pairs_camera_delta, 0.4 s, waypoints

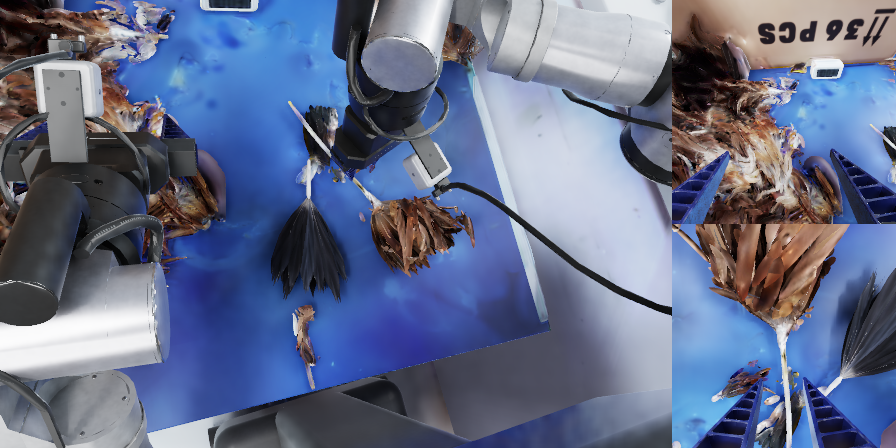R 38 -79 706, -5 43 90, -76 56 -31, 41. L -234 -109 527, -21 -65 73, 97 -5 23, 103. Camera 711, 22 -23 -95

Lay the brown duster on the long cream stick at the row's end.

R: position x=-2 y=+20 z=+39 rotation rx=-0.1 ry=+0.0 rz=-0.1 grip=+1
